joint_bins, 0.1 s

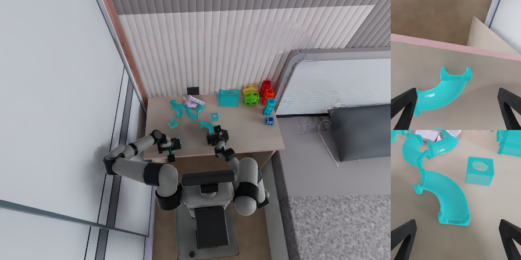R joints 23 28 -18 -127 13 28 14, 453 -113 50, 87 16 -46, 19 -98 2, 89. L joints -55 56 -80 -103 -54 -28 -50, 359 181 64, 7 1 -100, -14 99 0, 89. Camera -195 47 1365, 46 -2 -89, -10 -100 -2

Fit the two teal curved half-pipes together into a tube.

128 126 128 130 127 127 129 253 128 128 128 128 126 128 128 252
